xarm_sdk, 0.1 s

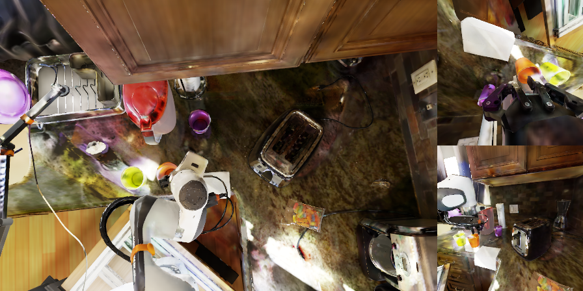R 306 196 117, 5 33 -94, -86 49 12, 35. Camera 306 18 1211, 14 12 -98, 64 -77 0
arm.set_servo_cartesian([306.4, 196.2, 116.8, 172.6, 18.1, -121.9])
arm.set_gripper_position(340)

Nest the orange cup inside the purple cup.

arm.set_servo_cartesian([307.4, 197.0, 113.8, 172.9, 18.0, -121.8])
arm.set_gripper_position(341)
